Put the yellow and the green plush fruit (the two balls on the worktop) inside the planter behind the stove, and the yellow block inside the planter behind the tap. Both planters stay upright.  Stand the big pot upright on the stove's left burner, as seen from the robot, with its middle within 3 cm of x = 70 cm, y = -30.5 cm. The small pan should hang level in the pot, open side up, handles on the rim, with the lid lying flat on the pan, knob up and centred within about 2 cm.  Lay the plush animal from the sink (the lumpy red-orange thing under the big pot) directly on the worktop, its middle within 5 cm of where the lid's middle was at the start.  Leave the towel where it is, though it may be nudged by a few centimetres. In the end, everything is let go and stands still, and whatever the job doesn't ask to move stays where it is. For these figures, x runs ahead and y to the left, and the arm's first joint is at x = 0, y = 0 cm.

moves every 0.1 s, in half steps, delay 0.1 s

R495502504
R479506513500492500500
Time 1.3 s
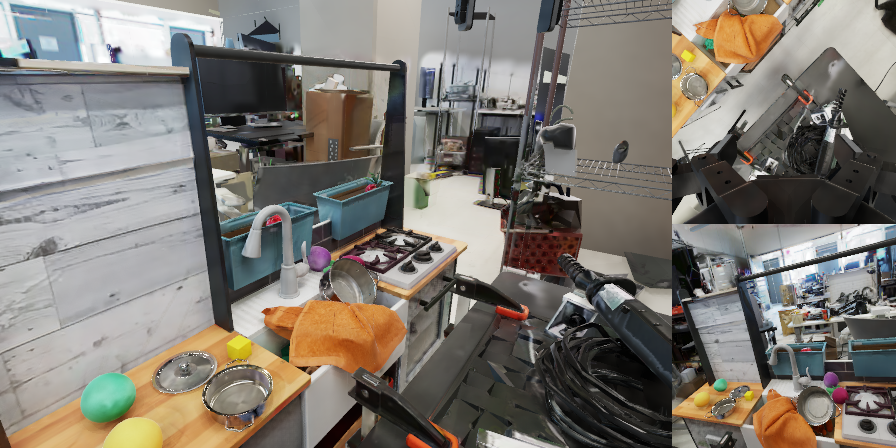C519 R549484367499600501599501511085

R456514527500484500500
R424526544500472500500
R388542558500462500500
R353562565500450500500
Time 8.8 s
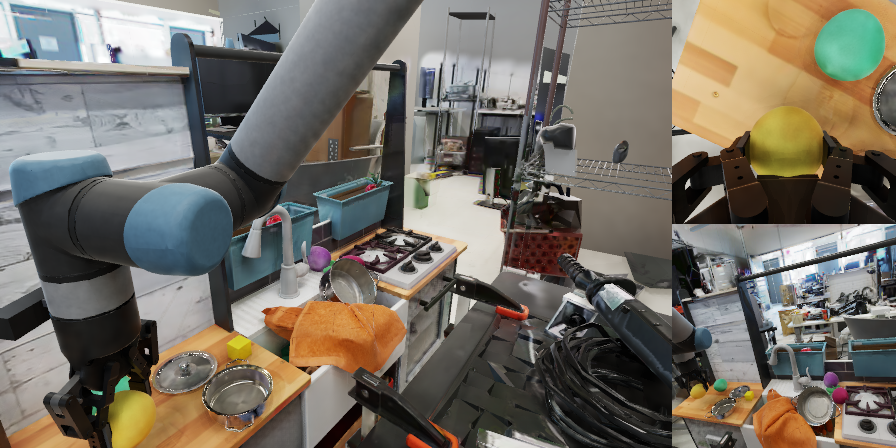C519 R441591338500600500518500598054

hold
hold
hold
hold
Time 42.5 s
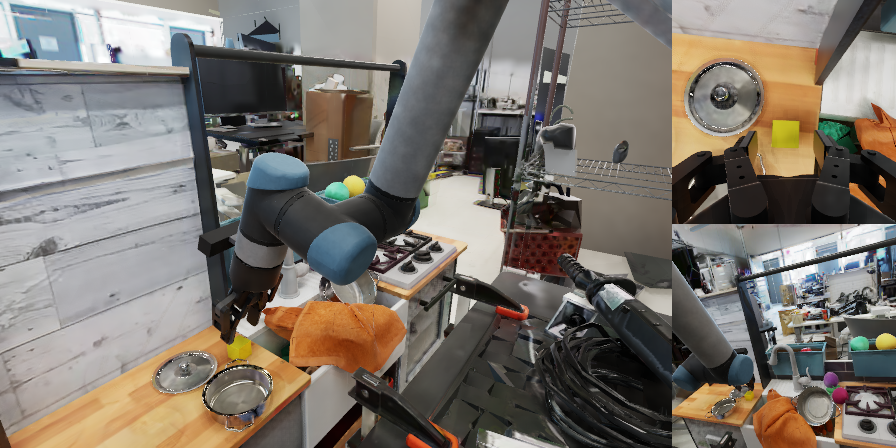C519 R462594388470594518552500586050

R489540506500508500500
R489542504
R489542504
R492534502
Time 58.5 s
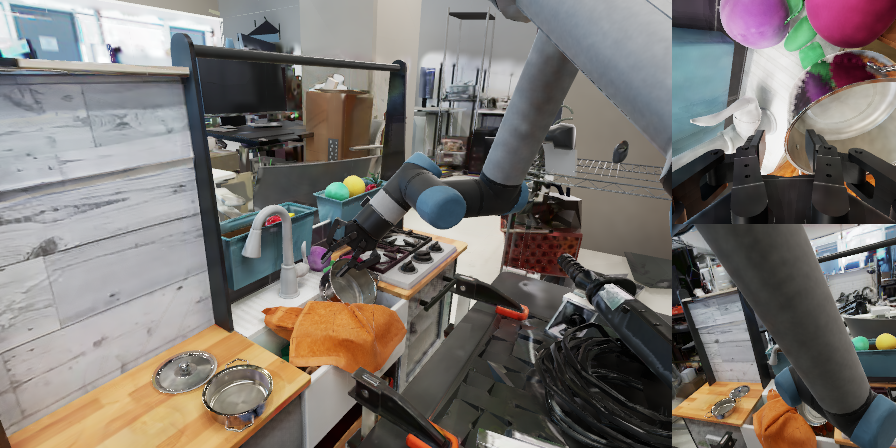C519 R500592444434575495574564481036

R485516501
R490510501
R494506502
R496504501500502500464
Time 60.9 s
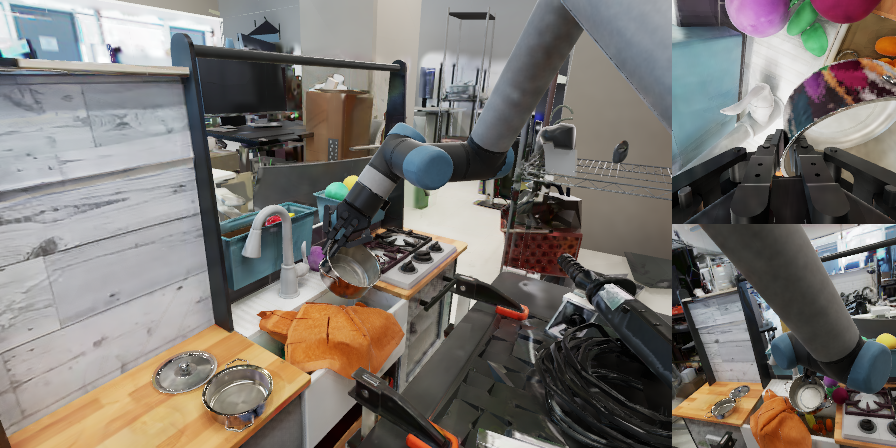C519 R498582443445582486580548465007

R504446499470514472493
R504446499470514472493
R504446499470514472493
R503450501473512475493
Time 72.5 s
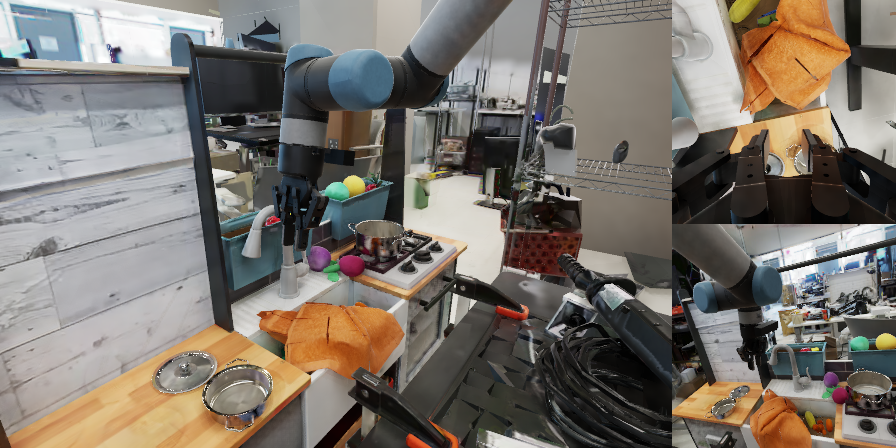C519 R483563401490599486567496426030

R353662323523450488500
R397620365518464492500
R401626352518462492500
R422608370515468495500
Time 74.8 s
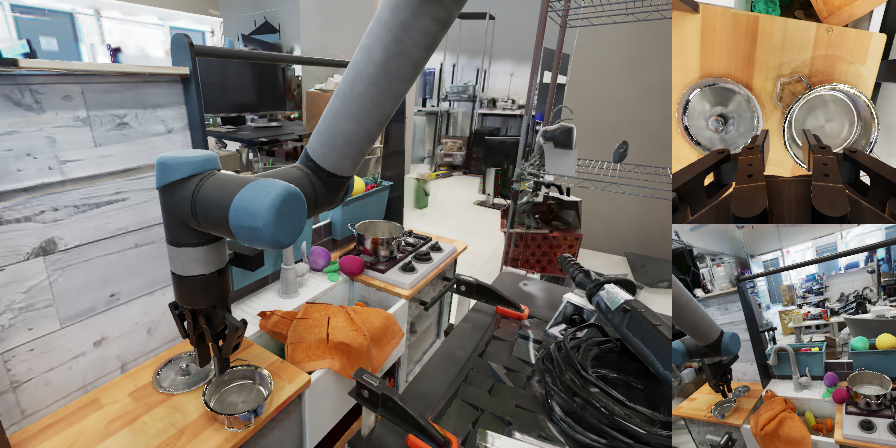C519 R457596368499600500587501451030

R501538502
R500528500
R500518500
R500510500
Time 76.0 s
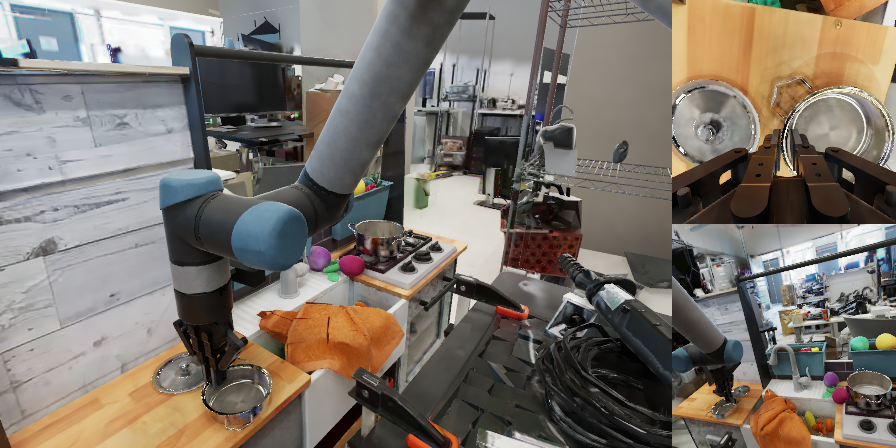C519 R457601368499600500587501451009

R500458500500500500491
R500452500
R500450500
R500448500
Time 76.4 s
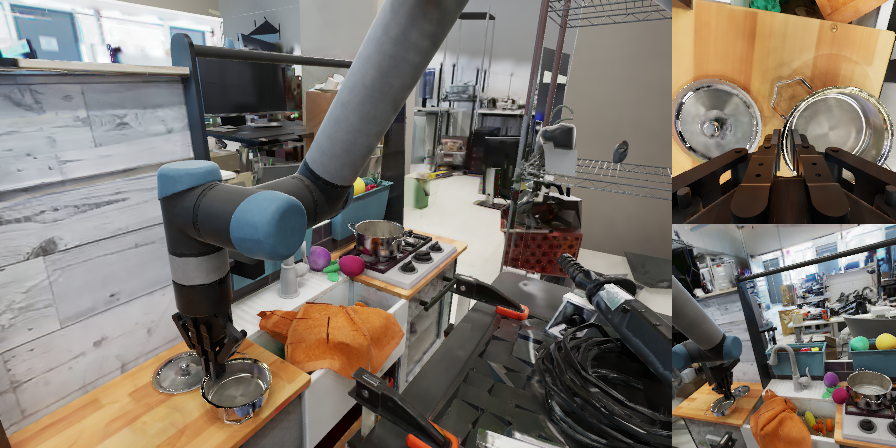C519 R457598368500600500587500451009

R500448500
R500458500
R500468500
R500478500
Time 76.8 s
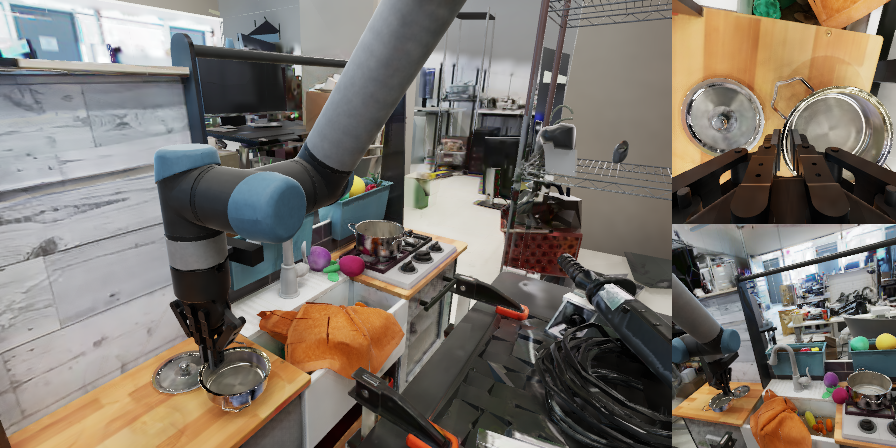C519 R457593369500600500587500451009

R502486499
R502490499
R502496499
hold
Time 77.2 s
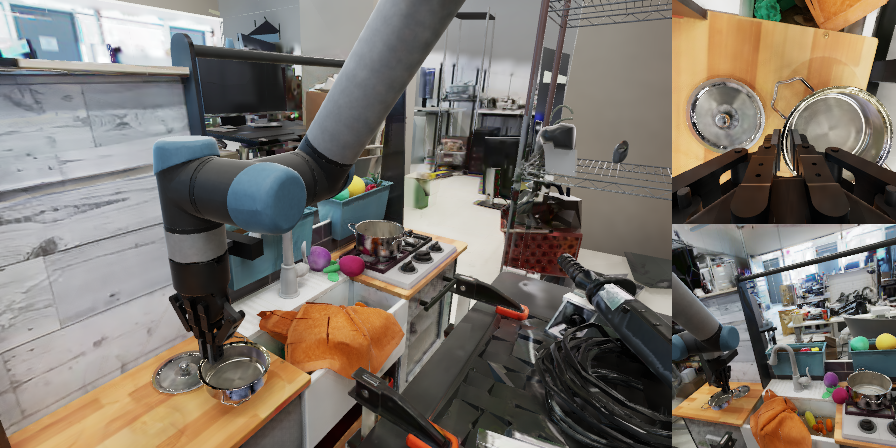C519 R457591368500600500587500451009

hold
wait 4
R516496530499508496491
R565476603497526490491
R631450688493552485491
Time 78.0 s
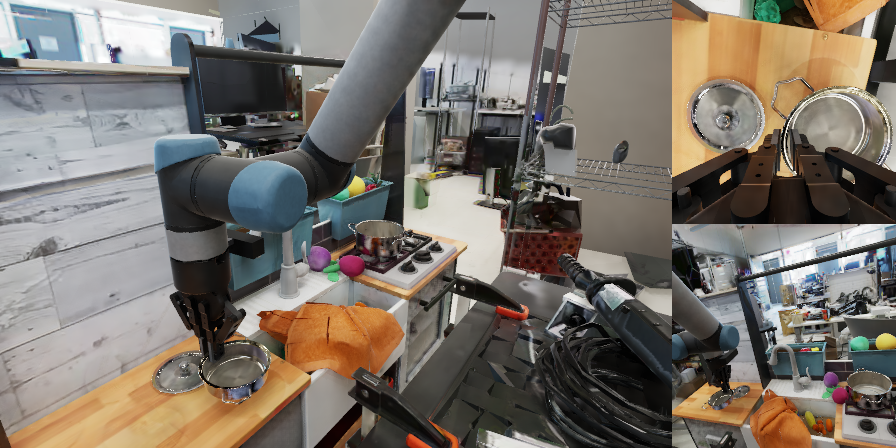C519 R458590370500600500587500450009

R623450674494548487491
R674432715492564484491
R638446659494550487491
R667440668493556485491
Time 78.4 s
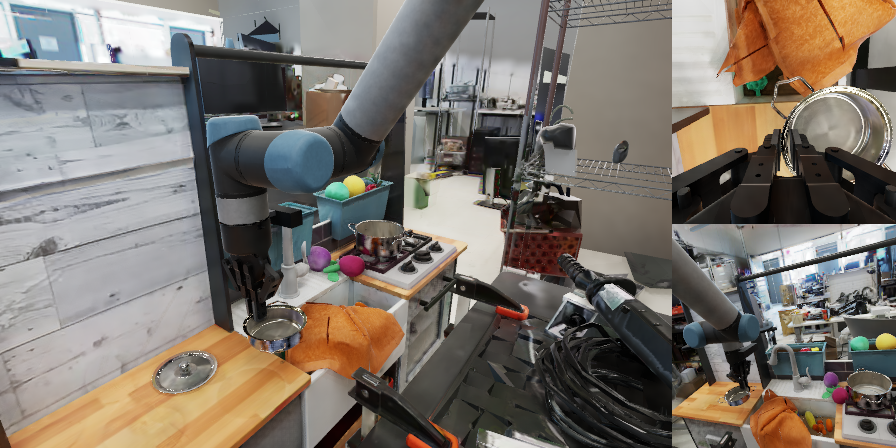C519 R473585391505600497575494434009

R652446642494548487491
R617458605495536491491
R579470567496524493491
R543482536499514496491
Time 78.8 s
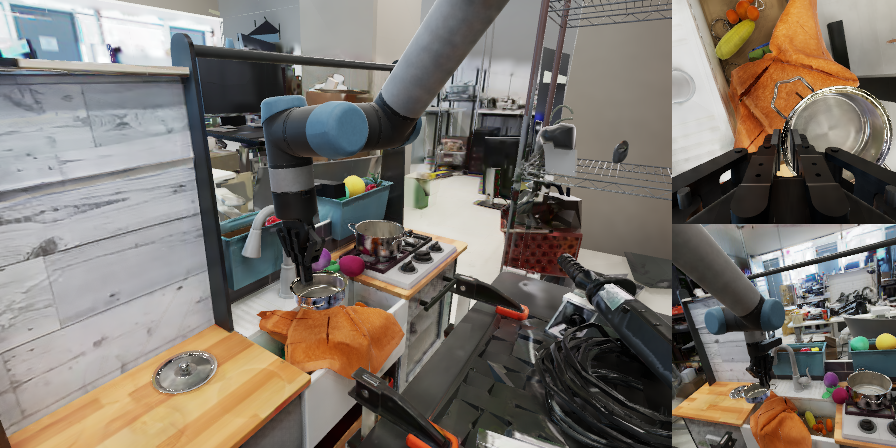C519 R490579408509599493560489421009

R522488516499508498491
R509492508
R505494503
R503496501
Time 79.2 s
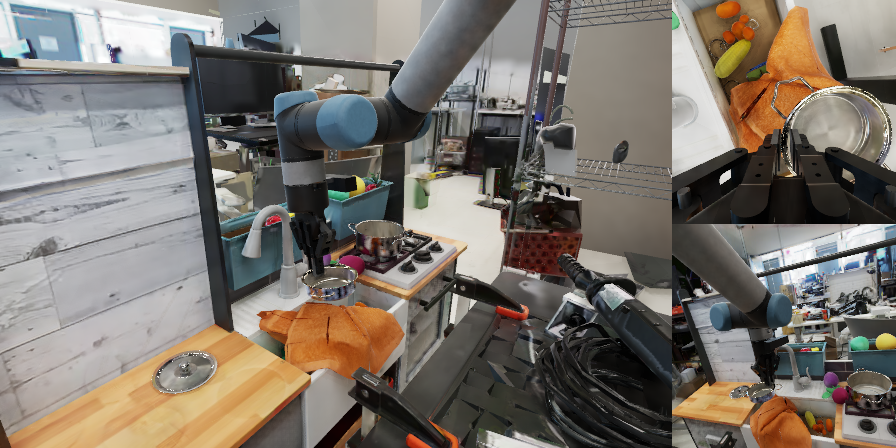C519 R494578412510599492556487418009

hold
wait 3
R501500523500504500491
R510496589503516503491
R530492682506534504491
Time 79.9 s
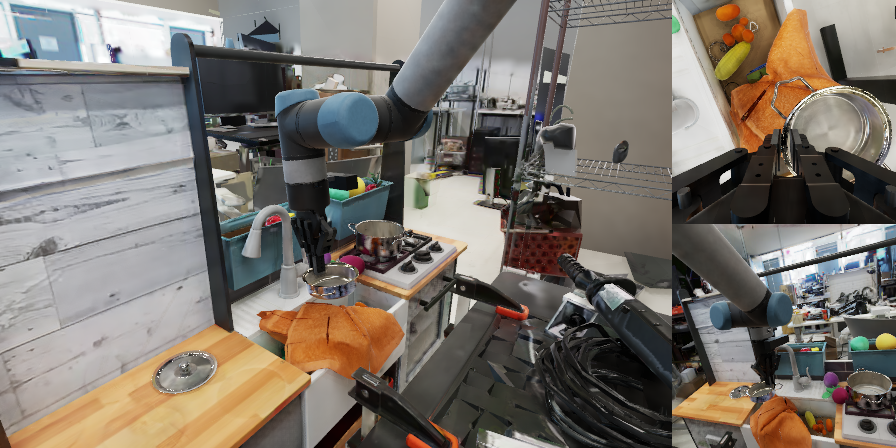C519 R495577413510599492555488417009

R565488782509554508491
R562492747508548506491
R602488799511560507491
R586492722508544506491
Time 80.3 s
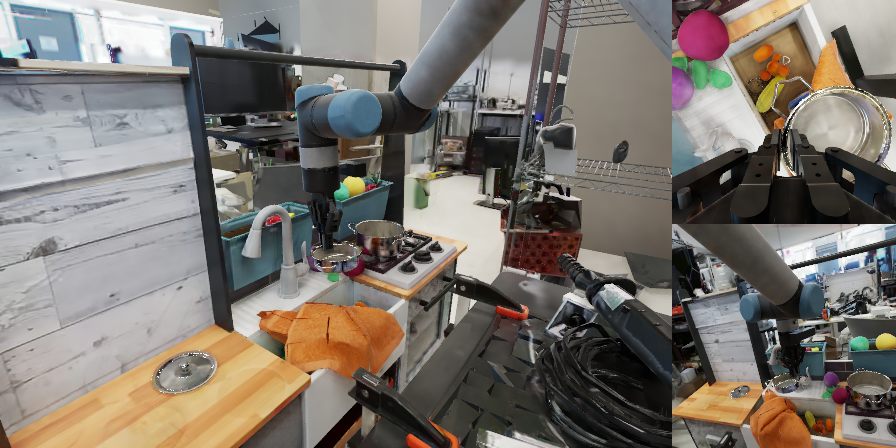C519 R500575439506600494540492409009

R627488764511554507491
R602494696506540506491
R637490724508548506491
R653490721508550506491
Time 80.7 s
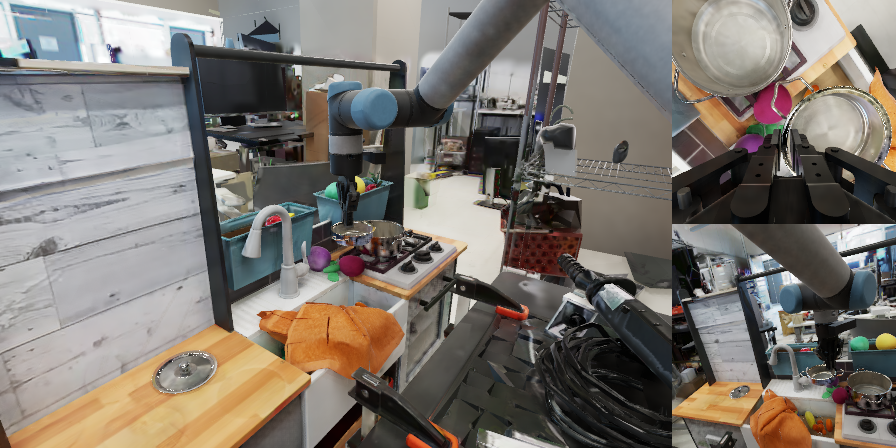C519 R512573468503600497521496402009

R624494674506540504491
R609496639505532503491
R570502586503520501491
R544504551503512501491
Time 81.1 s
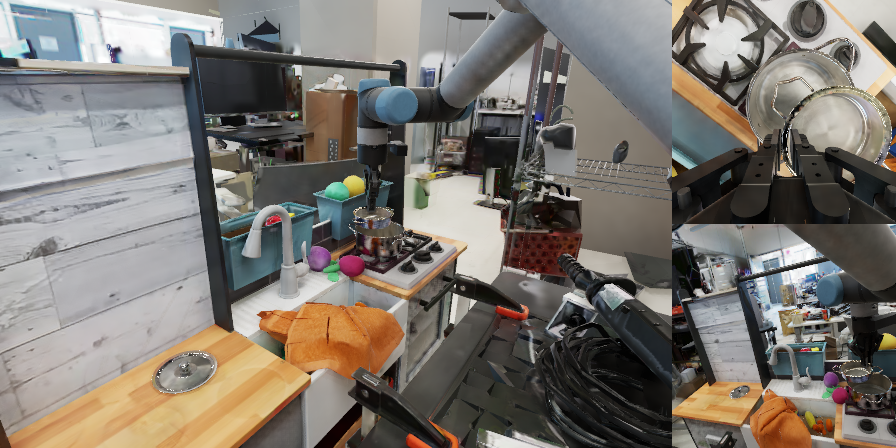C519 R527571490501600500504500400009

R523506526501506502491
R511508513
R504508507
R501508504
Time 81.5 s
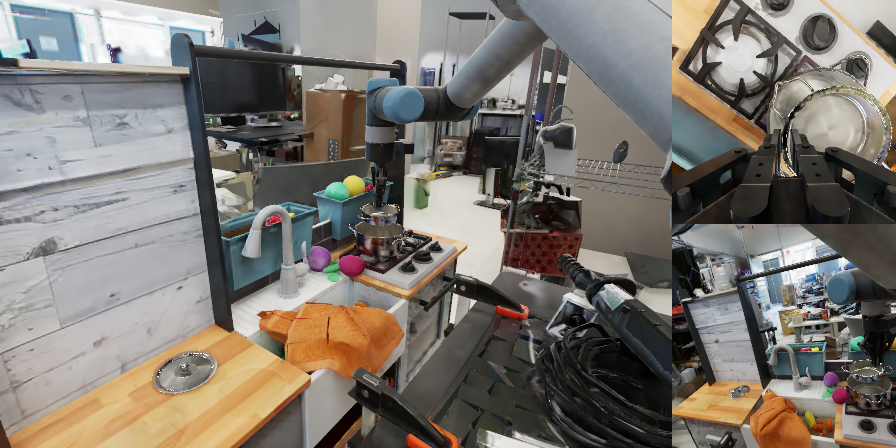C519 R531571495500600501500501400009

R501508502
R500506500
R500504500
hold
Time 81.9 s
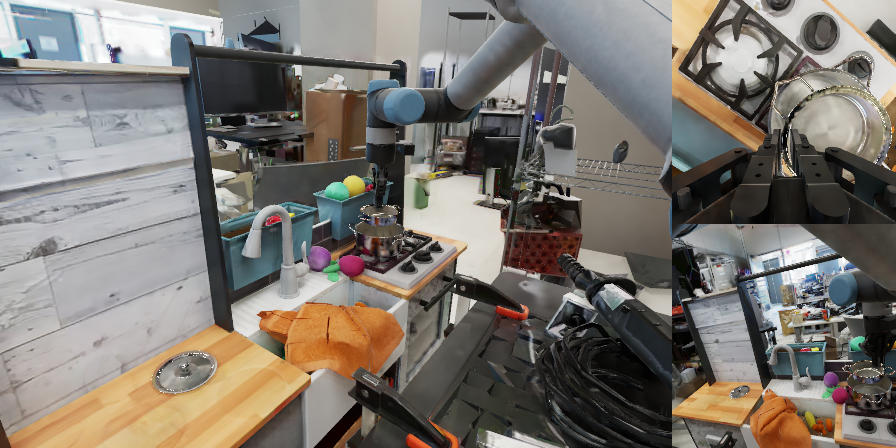C519 R532572495500600500500500400009

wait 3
R500508500
R500518500
R501528497
R501534497
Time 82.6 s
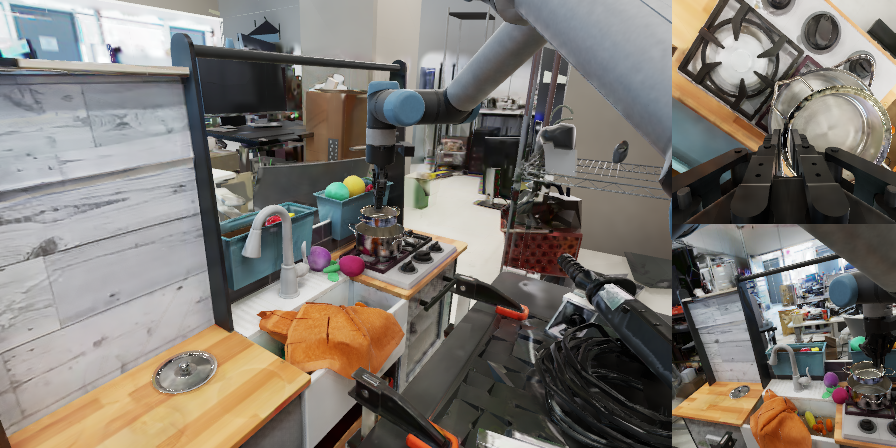C519 R532573495500600500500500400009

R501540497
R501542497
R501542497
R501544497
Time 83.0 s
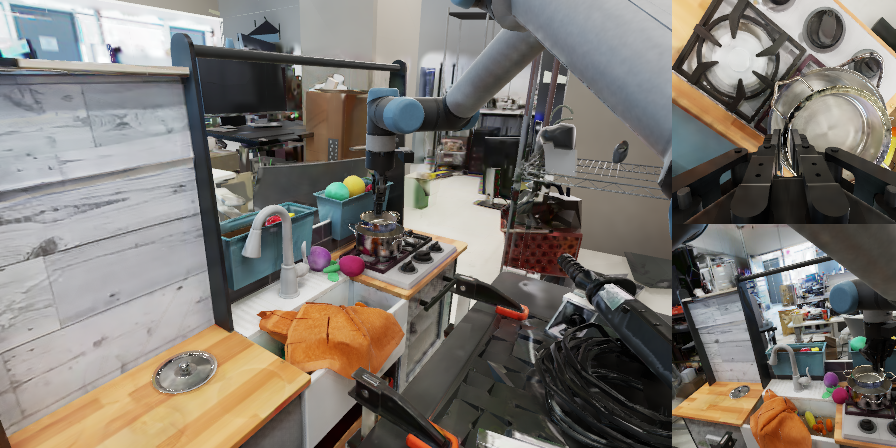C519 R532577495500600501500501400009

R501536497
R501526496
R501518496
R501512496
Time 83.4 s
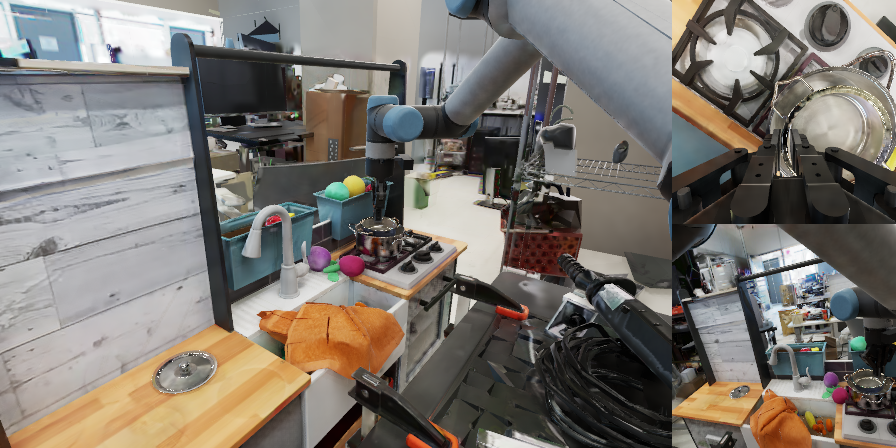C519 R532581495500600501500501400009

R501510497499500498514
R501508497499500498507
R501506497499500498507
R501504497500500500507
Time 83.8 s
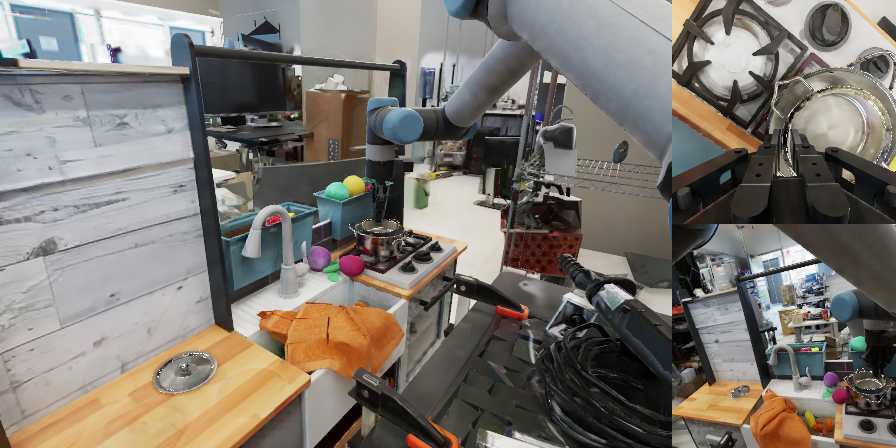C519 R532582495500600501500501400010

R499490498500500500505
R499478498
R499466498500500500509
R499456498500500500509
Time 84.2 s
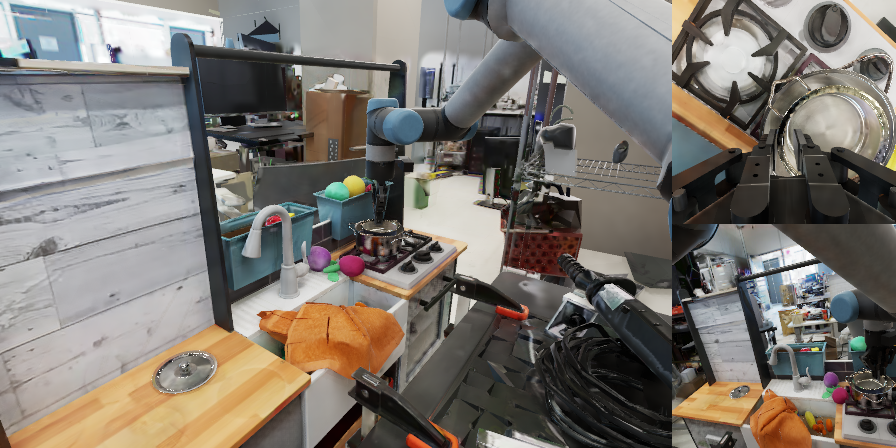C519 R532582495500600500500500400016

R498450501500500500515
R498446501500500500515
R498444501500500500510
R499442503500500500507
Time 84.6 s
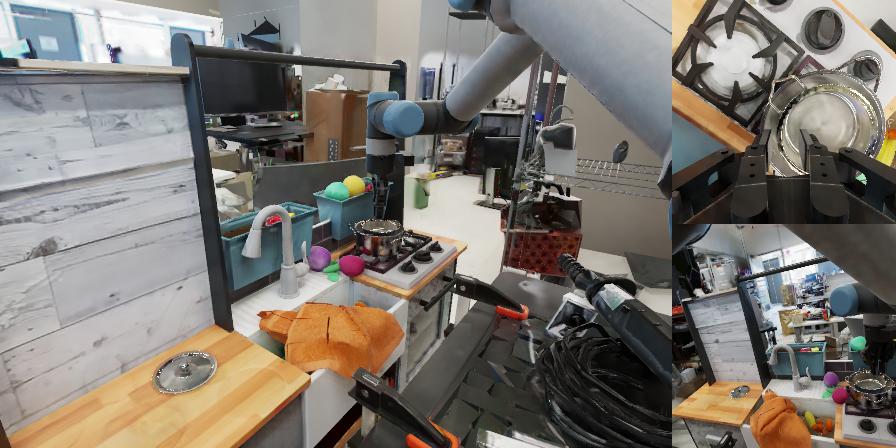C519 R532578495500600500500500400027

R499440503
R499440503
R499450503
R497462503
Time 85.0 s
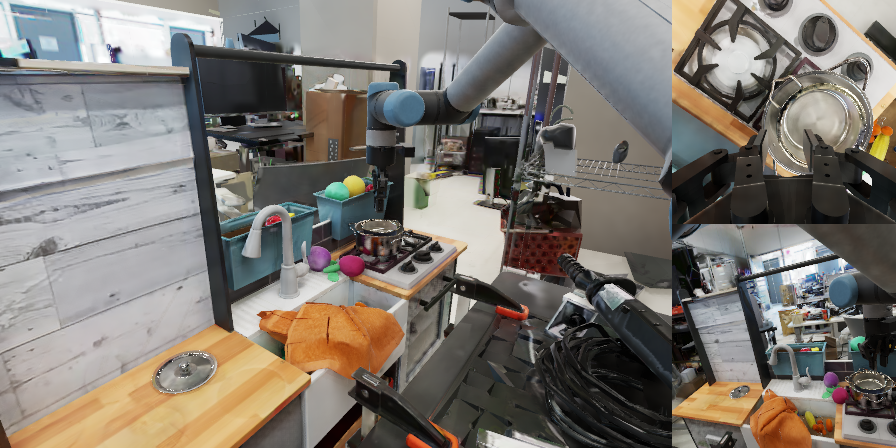C519 R532572495500600499500499400032

R497472503
R497478503
R497482503
R497484503
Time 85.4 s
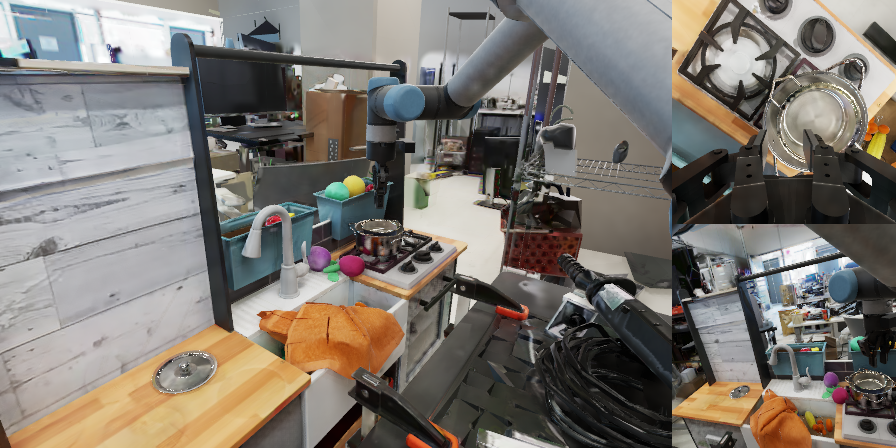C519 R532570495500600499500499400032

R499486503
R499490503
R499494503
hold
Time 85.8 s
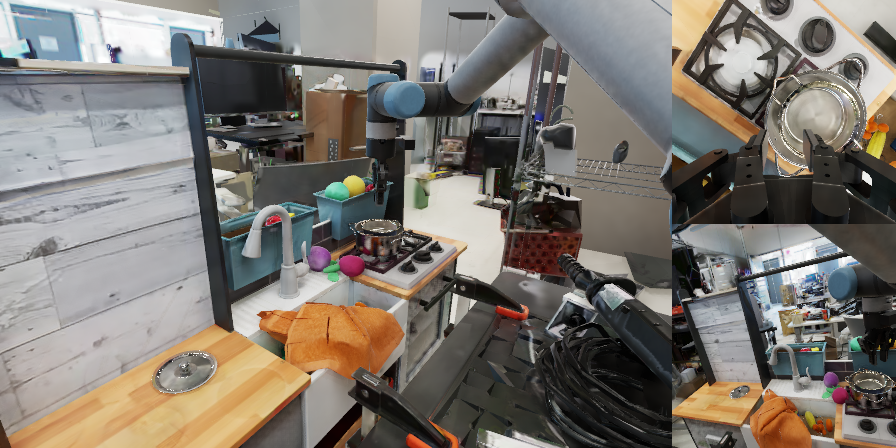C519 R532568495500600500500500400032

hold
hold
R501504497
R501504497
R501504497
R501504497
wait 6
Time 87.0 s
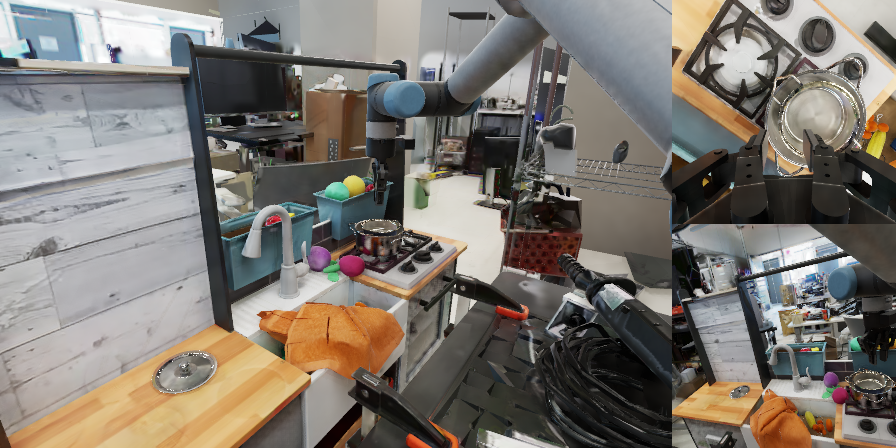C519 R532568495500600500500500400032

R488502489
R455510452
R406522394497500499500
R357534322497500497500
R374528341
R353536283496500495500
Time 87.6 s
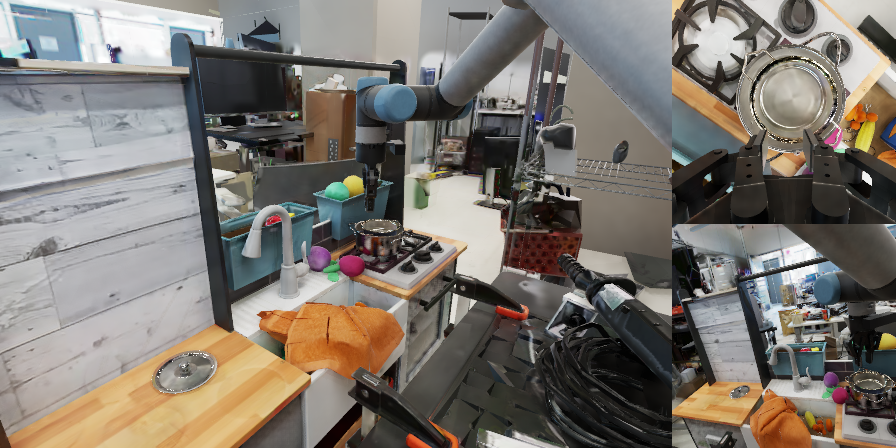C519 R523571484501600499500499400032

R390526332
R373534268496500495500
R407524318
R395532250496500495500
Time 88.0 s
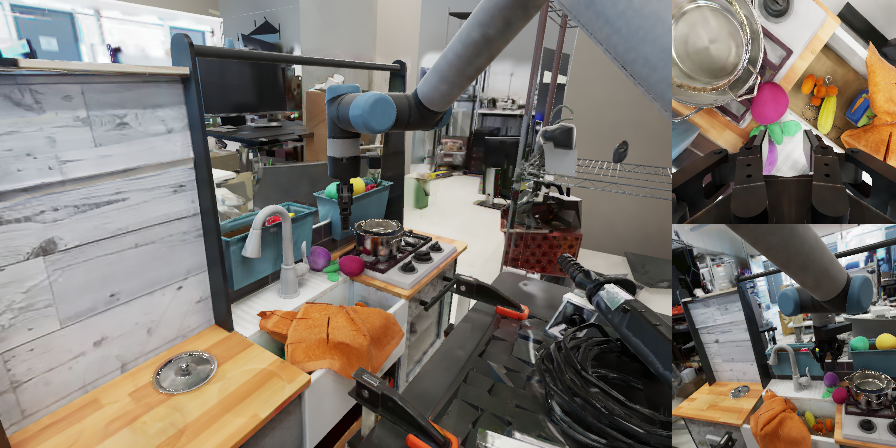C519 R507575461503600497500497400032

R425524304
R423530241498500494500
R445520301
R451524249498500494500
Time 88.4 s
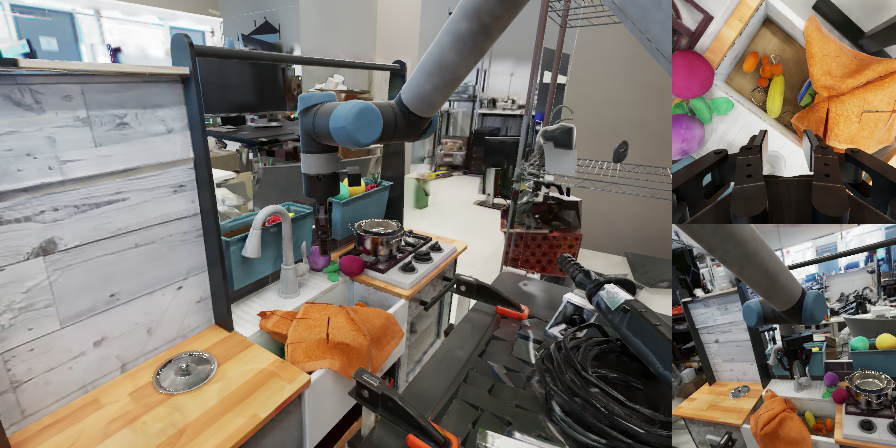C519 R497579434505600496500496400032

R466526217498500494500
R478520267
R493520260498500494500
R505516286500500494500
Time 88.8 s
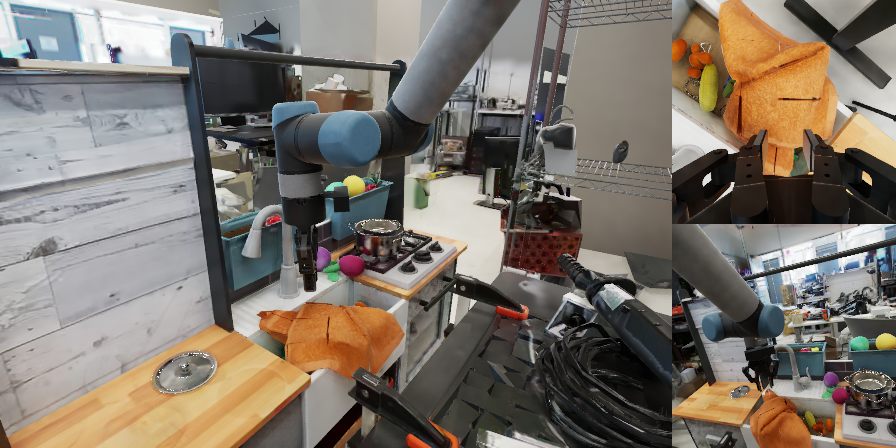C519 R492582404507600495500495400032

R510512324
R510506377
R507502426
R504500461
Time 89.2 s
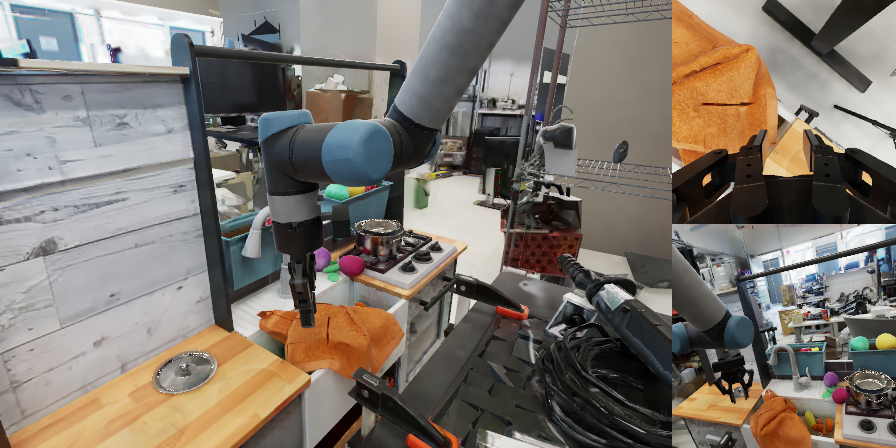C519 R493584382509599495499495400032

R501500483
R499498492
hold
hold
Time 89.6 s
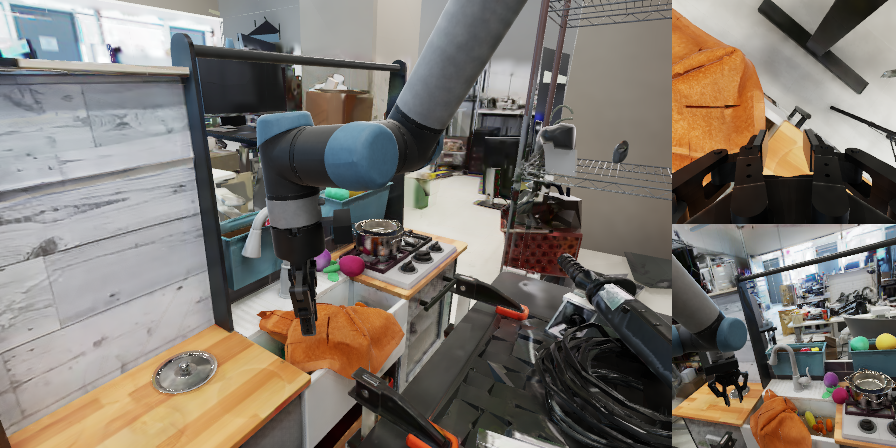C519 R493584378510599495499495400032

hold
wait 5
R485504507
R447510513501500502500
R393520520504500505500
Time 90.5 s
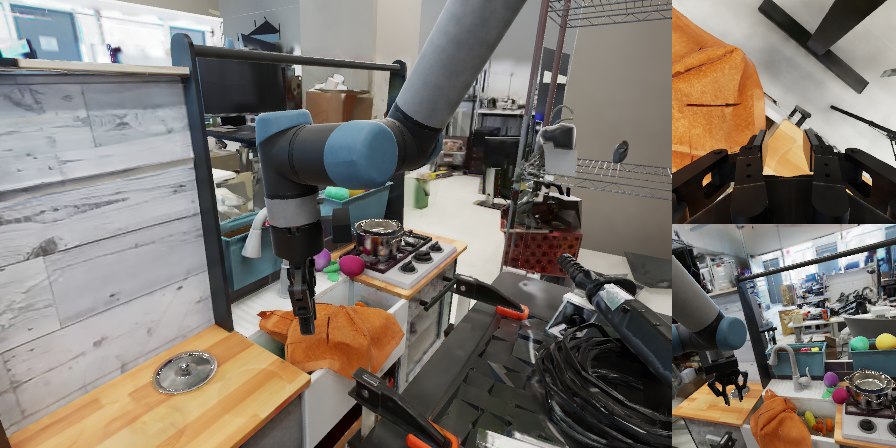C519 R492583378509599495499495400032

R335532523505500509500
R285542518506500511500
R256548507506500513500
R253552491506500513500
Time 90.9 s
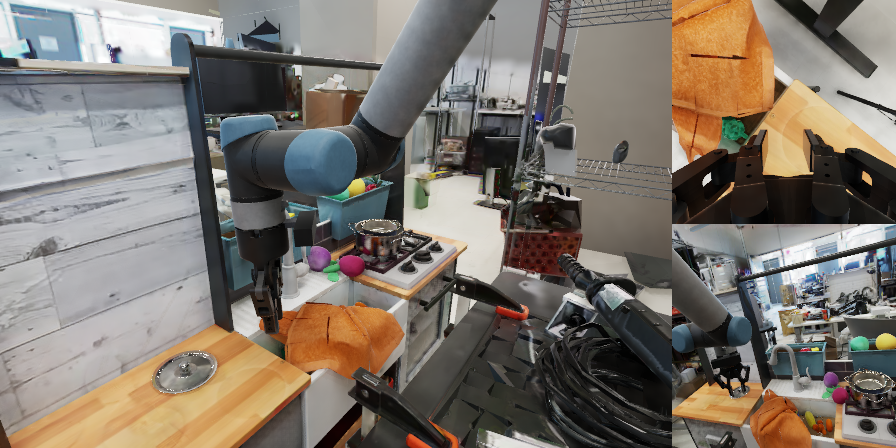C519 R475586382506600498500498400032

R274550478506500511500
R325542473503500510500
R382532475
R433524482
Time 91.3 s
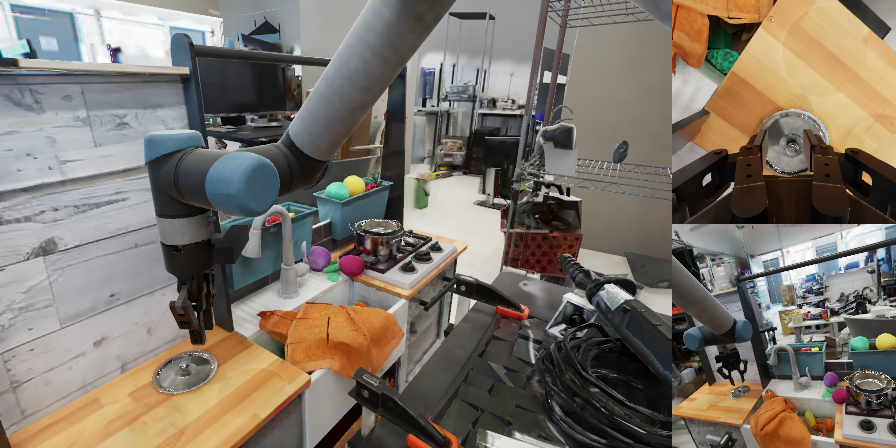C519 R448591381501600500500500400032

R466516486
R484512490
R495510491
R498510494
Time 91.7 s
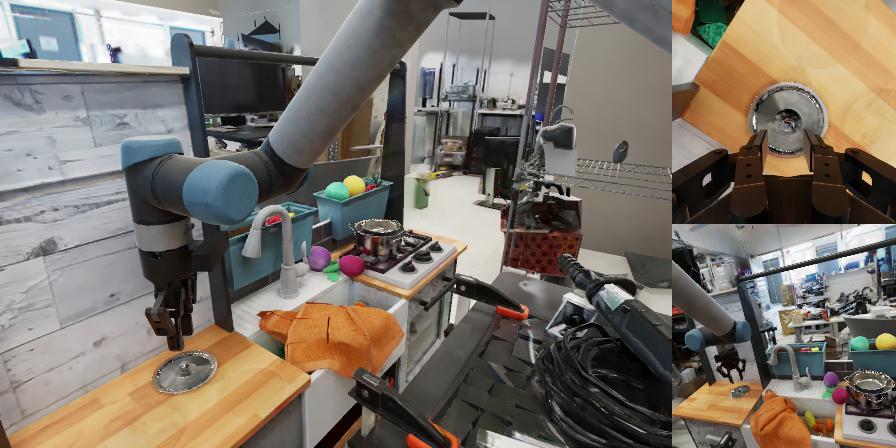C519 R441592380500600501500501400032

R500510494
R501506496
R501504497
hold
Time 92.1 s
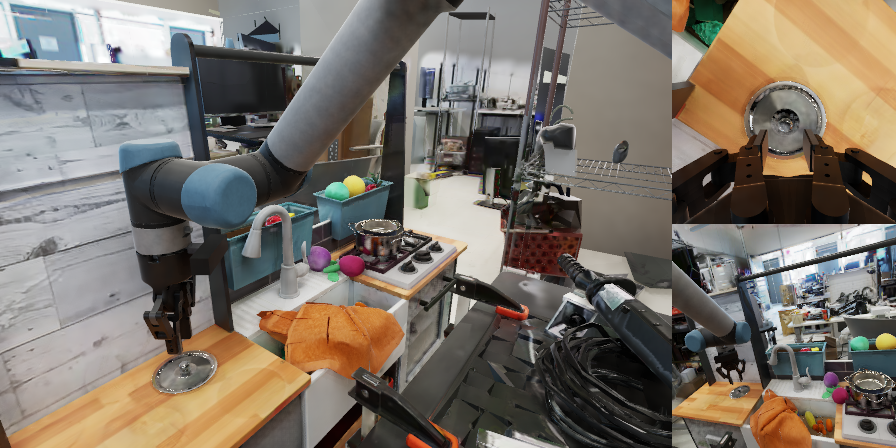C519 R441593379500600500500500400032

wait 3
R503510501
R503520501
R503530501
R503538501
